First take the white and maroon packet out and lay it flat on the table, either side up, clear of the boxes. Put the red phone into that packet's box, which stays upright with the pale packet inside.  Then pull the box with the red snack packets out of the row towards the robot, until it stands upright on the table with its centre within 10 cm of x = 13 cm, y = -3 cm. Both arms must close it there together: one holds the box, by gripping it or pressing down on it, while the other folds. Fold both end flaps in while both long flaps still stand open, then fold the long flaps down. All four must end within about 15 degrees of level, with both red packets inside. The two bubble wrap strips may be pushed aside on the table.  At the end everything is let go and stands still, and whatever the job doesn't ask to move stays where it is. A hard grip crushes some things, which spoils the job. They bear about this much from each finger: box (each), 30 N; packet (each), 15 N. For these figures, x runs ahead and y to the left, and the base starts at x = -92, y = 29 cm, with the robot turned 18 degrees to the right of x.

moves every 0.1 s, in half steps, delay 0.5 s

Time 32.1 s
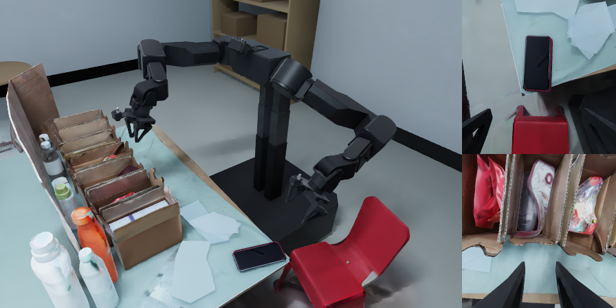C535 R412655493467593484430487571034e419594571 L550685432446582481466500594099e633641493

B520499501
B520499501
B520499501
B515499501
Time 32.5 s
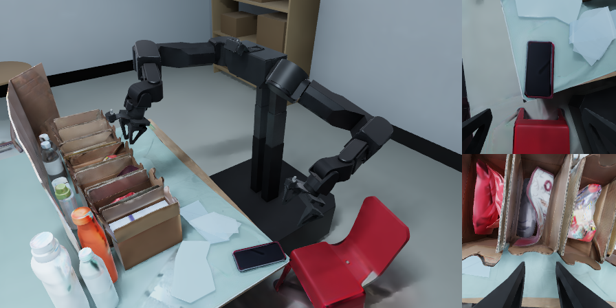C535 R408655490467593484430487571034e415594568 L546685430446582480466500594099e629641491

B511499501
B506500501
hold
hold
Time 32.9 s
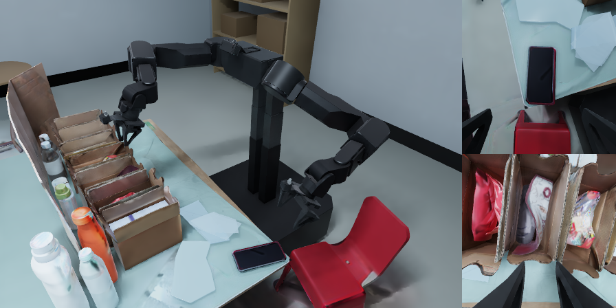C535 R404655487467593484430487570034e411594565 L542685427446582480466500594099e625641489

hold
hold
R501528496511494498500 L500512500
R502554494521490498500 L499522502500502500500
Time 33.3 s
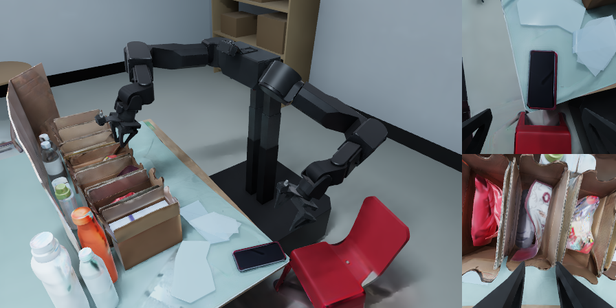C535 R402655485467593484430487570034e408594563 L540685425446582480466500594099e623641487

R499574492528490498500 L500534503
R508580486530486497500 L499540504
R502552487520492500500 L502532501
R490552493513498502500e524508463 L500536503504500501500
R487560493512496501500e524514466 L500544503
R488546496512496504500 L502540501503500500500
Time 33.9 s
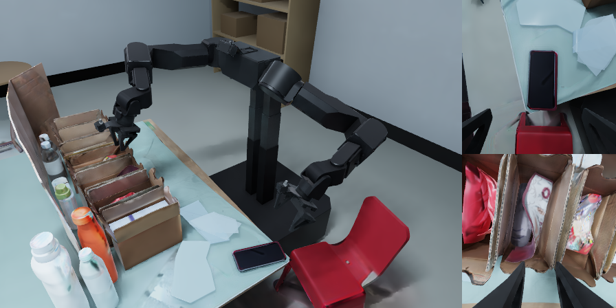C535 R401660485469595491427482565034e409595560 L540686426446582480467501594099e623641487

R489546495 L502542504
R485556497 L500550503500502500500
R482568502 L500560507
R484570501 L500562507
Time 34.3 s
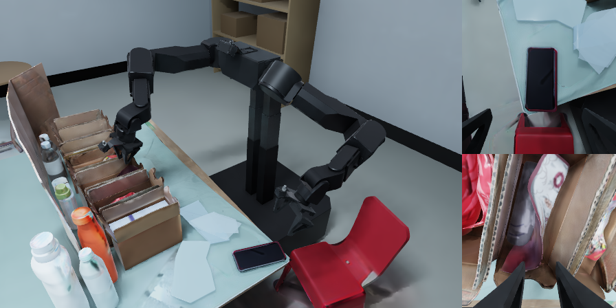C535 R402673484472596502422475557034e413599553 L539692426446582481468501595099e622643487

R487554498 L500560507504500501500
R488544496 L498558506
R493522495500498503476 L503540502
R499508494500498503476 L502522504
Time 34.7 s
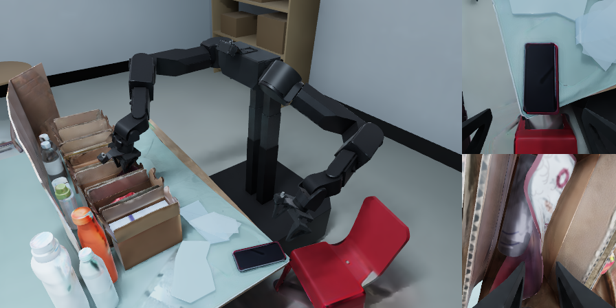C535 R399683484471596505422473556034e415604550 L539699427445582481470502595099e621645487

R501500491499498502488 L500510503
R501498491 L499508502
R503498492 L499508502
R503498492 L499508502
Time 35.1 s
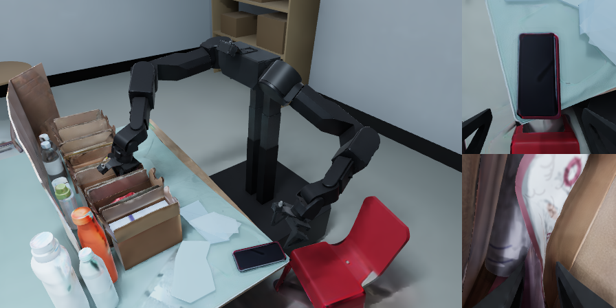C535 R396693485472596506422473556028e415611549 L539708427445582482471501596099e619649487

R500474493 L502508501
R496448495 L502506501
R492422494 L500506500
R491404491 L500504500
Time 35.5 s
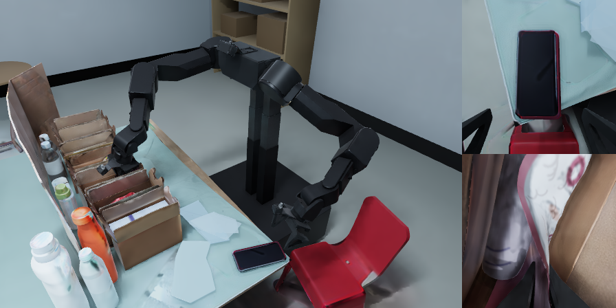C535 R395694485471596506422473556011e415612549 L539709428445582483470500596099e619650487

R491432496
R493438500
R496430502
R494424498
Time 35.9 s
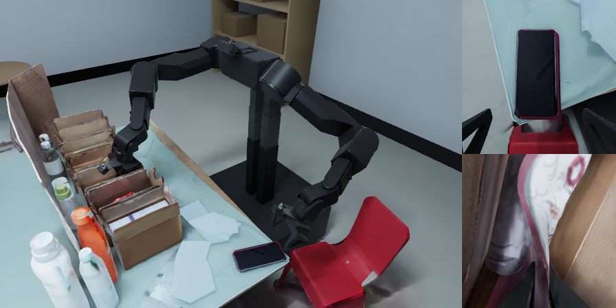C535 R396690485471596507421472555012e416610549 L539710428445582483470500595099e619650487

R492416494
R497420500e509434511
R497420500e512430511
R487410501498498506500
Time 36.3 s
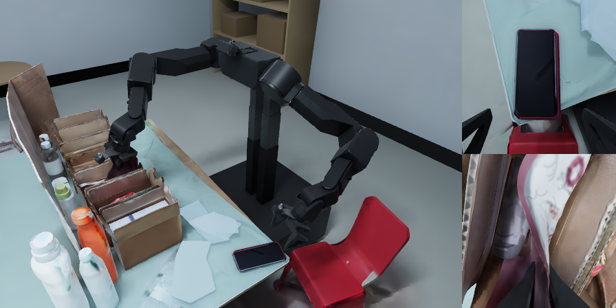C535 R396679484471595507421472554012e416602550 L539710428445582483470500595099e618650487

R496420502
R498430503
R496448502
R496456502e515460506
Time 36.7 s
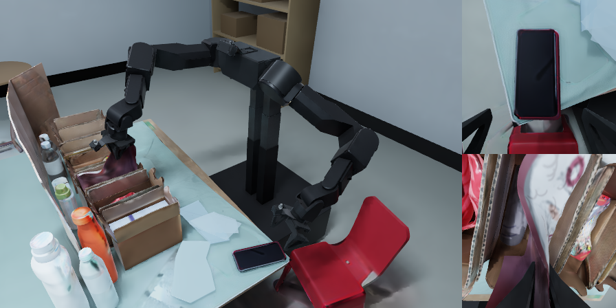C535 R396665483473596506421474555012e416592551 L539710428445582483470500595099e618650487

R498458503e517460504
R488450503500502507500
R496456499
R498470499
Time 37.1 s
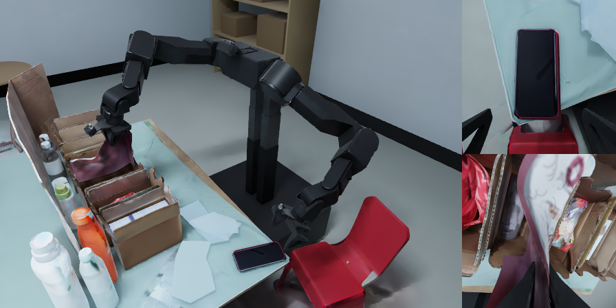C535 R395652483470595506421472554012e419582553 L539710428445582483470500595099e619650487

R498472499
R496470499
R496470499
R498470499e515474503
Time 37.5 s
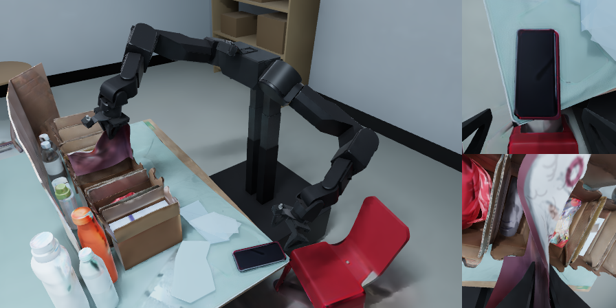C535 R395646484471596506421473555012e420577554 L539710428445582483470500595099e619650487

R498472499e516474502
R494474498
R496484499
R497490500
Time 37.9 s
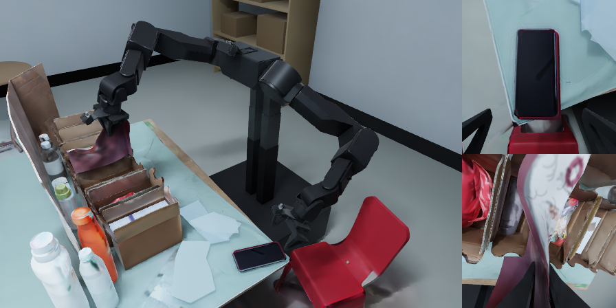C535 R395643484471595506421472555012e421575554 L539710428445582483470500595099e619650487

R497490500
R497490500
R497490500
R497490500
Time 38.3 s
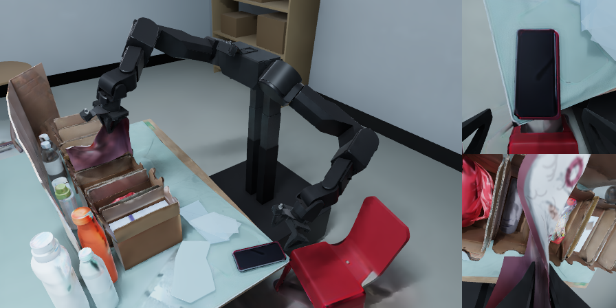C535 R396641484471595506421472555012e423573554 L539710428445582483470500595099e619650487

R497492500
hold
hold
hold
R512502528493500495500
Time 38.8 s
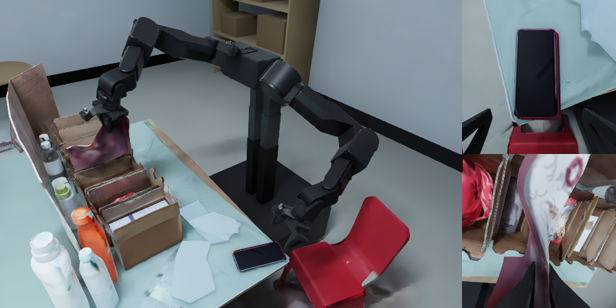C535 R395640484471595506421473555012e423572554 L539710428445582483470500595099e619650487

R523502554486498492500
R526502556490494490500
R533502553490494490500
R543504553485494489500
R553502570483490486500
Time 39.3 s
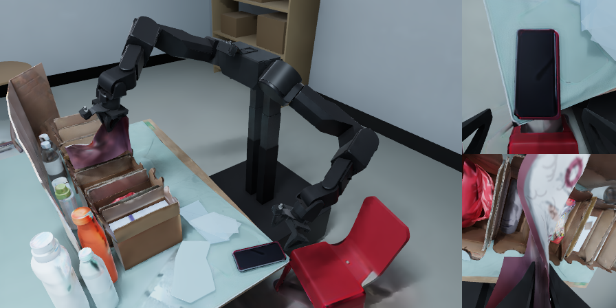C535 R395639484470595504422473556012e422571555 L539710428445582483470500595099e619650487

R533502551490494490500
R535502547491494491500
R544500549487494491500
R550500570482492487500e457538602
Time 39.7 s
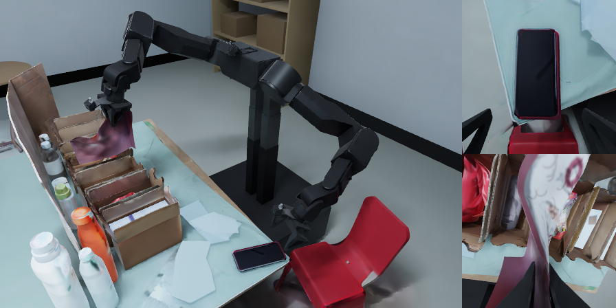C535 R398639494474597496421482559012e416569567 L539710428445582483470500595099e619650487

R530500551489494492500e464540575
R536510546488492489500
R543516553485492489500
R548508574482494487500
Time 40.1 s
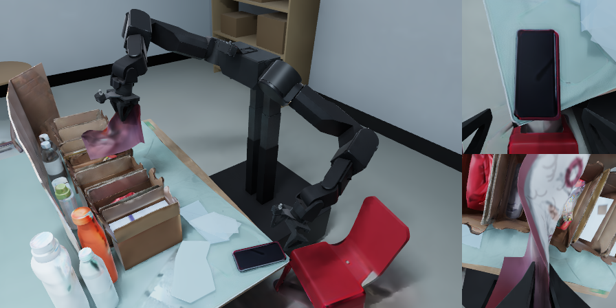C535 R403640504480597487419491559012e410570582 L539710428445582483470500595099e618650487

R530508554490496490500
R538508547490492490500e483550562
R541508552485494490500e484562574
R544510573482494487500
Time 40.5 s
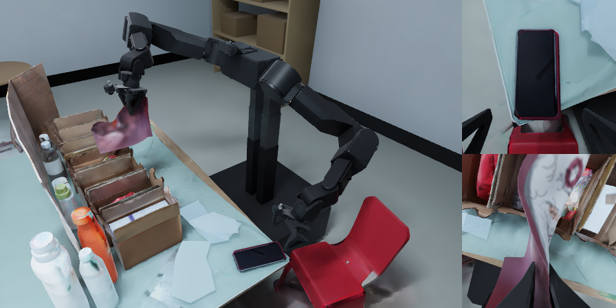C535 R408638514485596478418501557012e404575596 L539710428445582483470500595099e618650487

R530508554489496492500
R532504548487494493500
R539506552484494491500
R541510576482496487500e513574605
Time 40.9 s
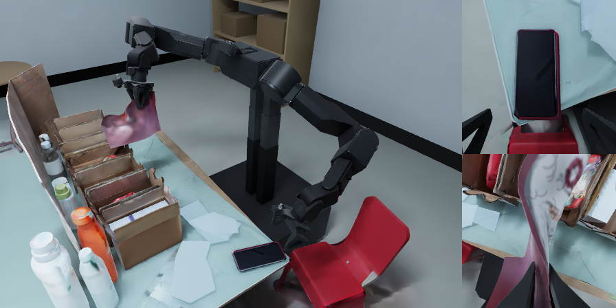C535 R413638524492595469418511556012e401581611 L539710428445582483470500595099e618650487

R529510553489496492500e509564573
R526518546486494492500
R525522550479494492500
R523536578480500486500
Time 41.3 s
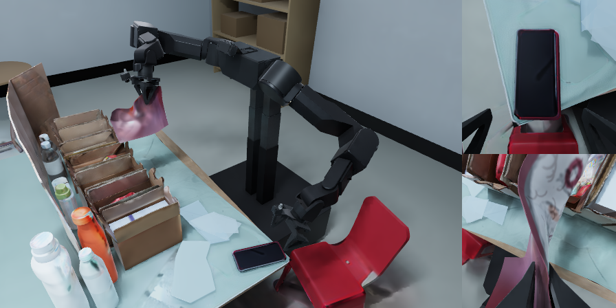C535 R417638535497592460418521553012e401589625 L539710428445582483470500595099e618650487

R518530557491500491500
R512536538490498493500
R511548530481492492500e544536566
R498574555486500485500e561530583
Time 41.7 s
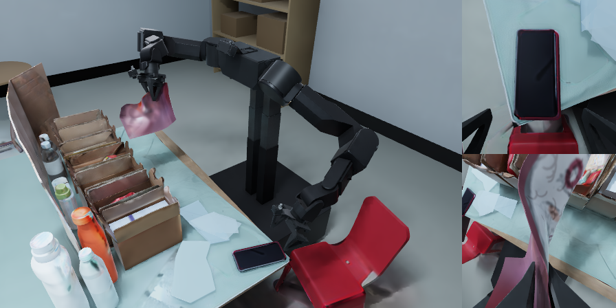C535 R422640544504586450418532548012e404598641 L539710428445582483470500595099e618650487

R491548540493506490500
R481546526494506495500
R487562518487498493500
R484590536493500485500
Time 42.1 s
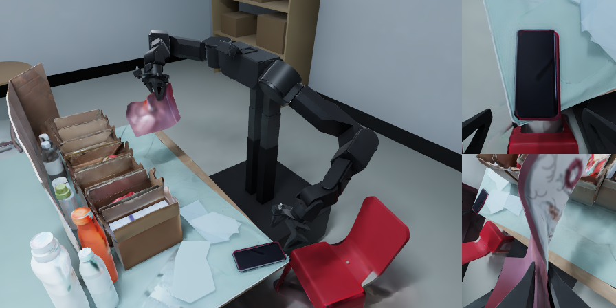C535 R425646553511579440419543541012e412604658 L539710428445582483470500595099e618650487

R481564530499506492500
R480558525496504492500
R489564522489498492500
R481588533492502487500
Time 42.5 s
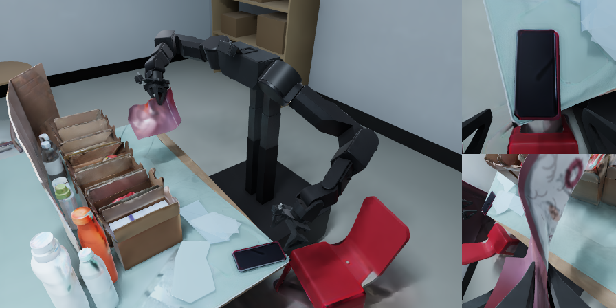C535 R423654558516571432421551535012e420607668 L538710428445582483470500595099e618650487

R481568530499504492500
R481562526497502493500
R488564523489498492500
R485586531491500489500
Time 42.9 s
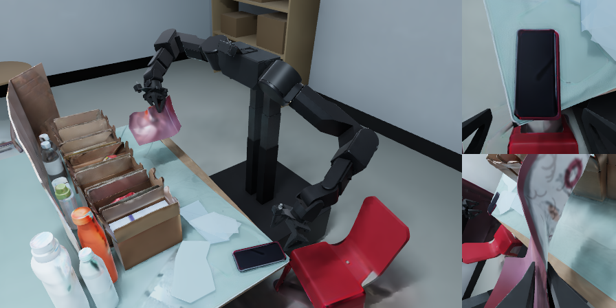C535 R421664562521564426424558529012e422608670 L538710428445582483470500595099e618650487

R488570523499502492500
R492564519496500492500 L496516499
R497562515489496492500 L490528497
R489588522491498489500 L487538498
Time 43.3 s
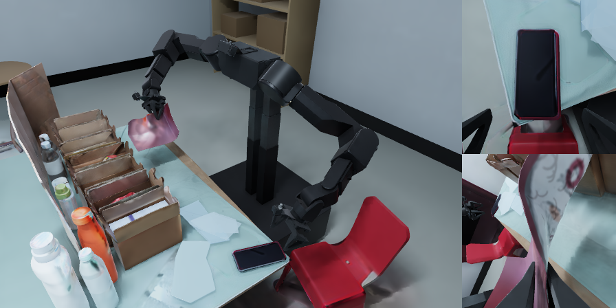C535 R417675566524557421427564524012e421610669 L538710428445582483470500595099e618650487

R491596523493500490500 L488544496
R493594520496500492500 L488548496
R501574513497498493500 L490540497
R505562506 L494530501
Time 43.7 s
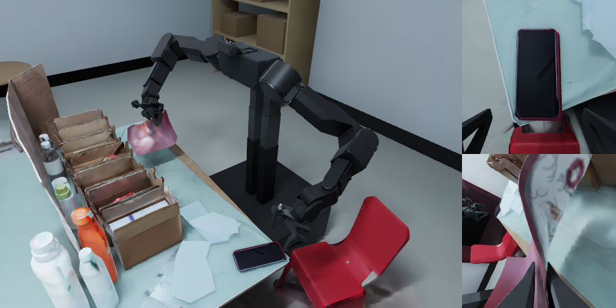C535 R413685570527550417431569519012e419615666 L538711427445582483471501596099e618651487

R507552505498498496500 L498526499
R513550502496498495500 L497524500
R513548502 L497520500
R515530503 L499514502
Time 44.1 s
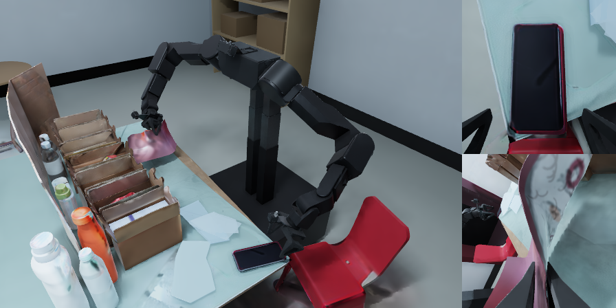C535 R410700572530542414434574514012e415624660 L535718427445582483471501596099e615655485

R515522503 L499514502
R517522500498496496500 L499514502
R519526501499496494500 L499516502
R517528500 L499516502
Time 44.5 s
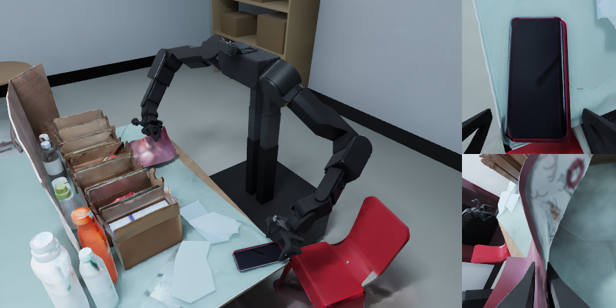C535 R409708573530540413435575512012e413631656 L535722426445582483470500596099e613657485

R518528503 L497516500
R517530504500498497500 L497514500
R518526503 L499512502
R518522503 L499510502
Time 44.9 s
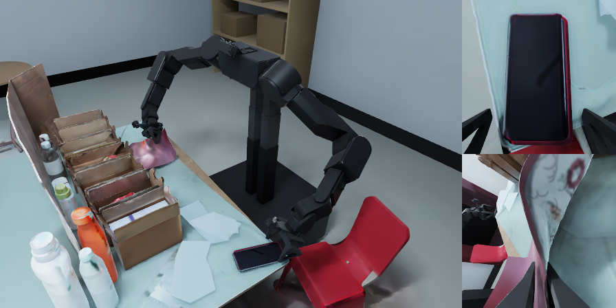C535 R409711573530539413436576511012e413633655 L535723426445582483470500596099e613657485

R515514503 L499508502
R517512504 L499506502
R517512504 L499506502
R518512503 L499506502
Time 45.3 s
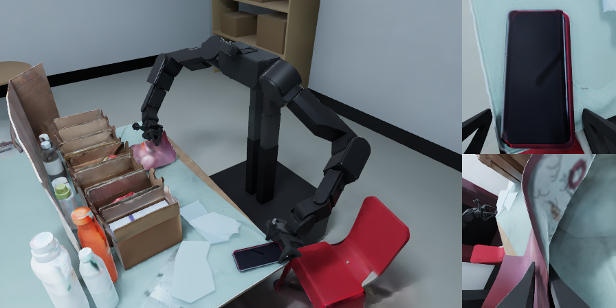C535 R409714573530538412436576510012e413636653 L535725426445582483470500596099e613658485

R514510500 L497506500
R508506499 L497504500
R506502499
hold
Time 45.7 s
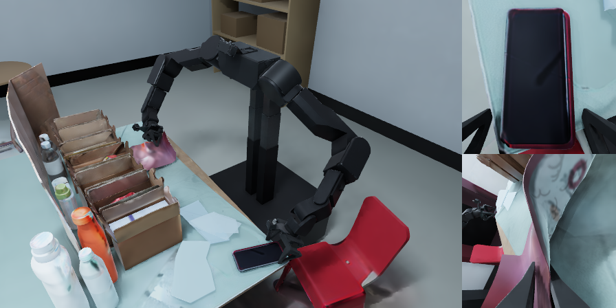C535 R409715573530538412436576511012e413637653 L535725426445582483470500595099e612658485

hold
hold
R500502500500500500521 L500502500500500500460
R500502500500500500521 L500502500500500500460
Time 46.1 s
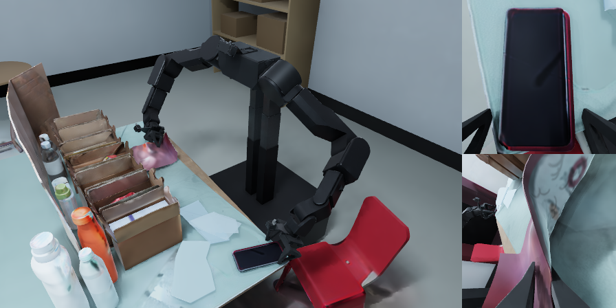C535 R411716573531538413437577511012e413637653 L535725426445582483470500595099e612659485

R498500499500500500513 L500502500500500500460
L500502500500500500460
R497498498 L500502500500500500460
R497498498 L500502500500500500460
R497498498
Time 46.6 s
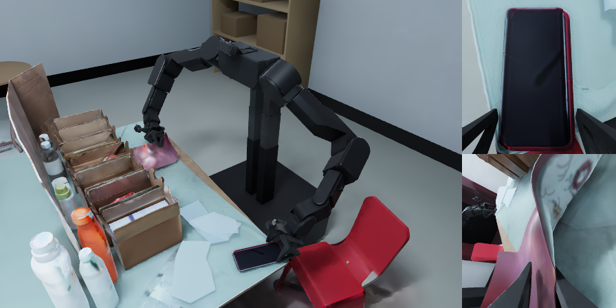C535 R411716573532538413437577511025e413637653 L535725427445582483470500595082e612659485

R489494522 L500472500
R480490545 L500444500
R467468563508504506500 L488406496498500499490
R459448571519508511500 L474380489494498498490
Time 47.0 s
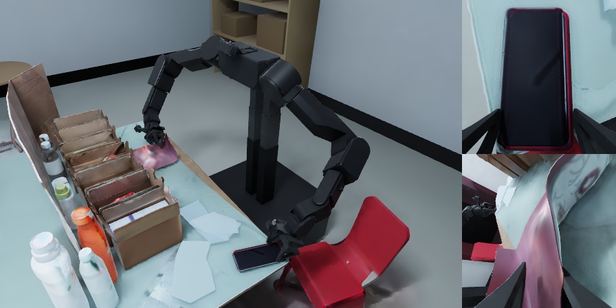C535 R412716574532538413437577511032e413637653 L535725427445582483470500595078e612658485

R474406550523506516500 L454364482490498500490
R490386520524502518500 L447366489494498501490
R511376495522500518500 L446372493496498499490
R516382482523500519500 L444370489493498500490
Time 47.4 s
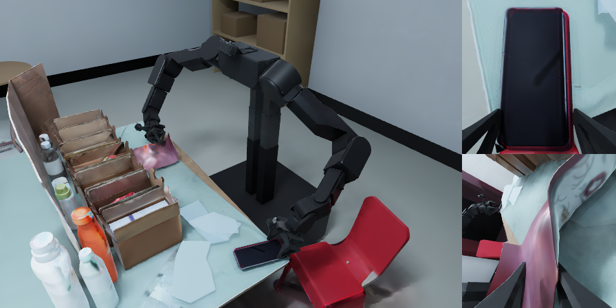C535 R412714577534537414437577508032e414635655 L536722428447583485468496595079e613657485

R522386476523498519500 L433368494492498501490
R520386472523498519500 L428372497492498501490
R517426480511496513500 L425396508492502501490
R514462483496496505500 L429420516493504500490
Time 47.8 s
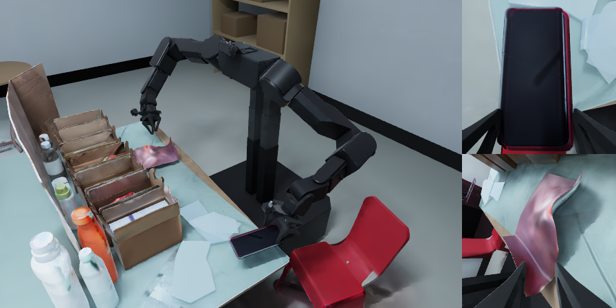C535 R405700587524559423430566528032e419617666 L531701426452586483461496592079e615651482

R504500501 L435438522498502499490e470434432
R499506504 L432444523498502499490e465420428
R501504506 L432448523494504495490
R502504504 L426452528496502499490
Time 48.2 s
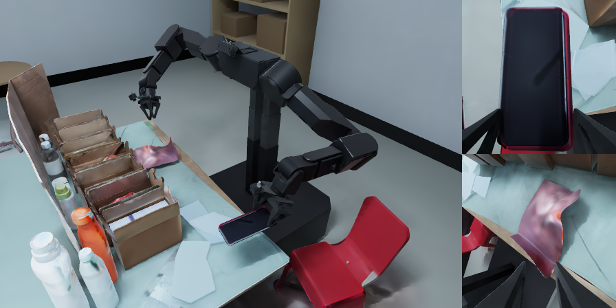C535 R406681585515576436423549541032e427604674 L521680424454587479454497589079e611646473

R499504504 L425464532e437454437
R500504503 L425468532497504498490e430484447
R500504503 L431474531
R500504503 L422478533499502502490
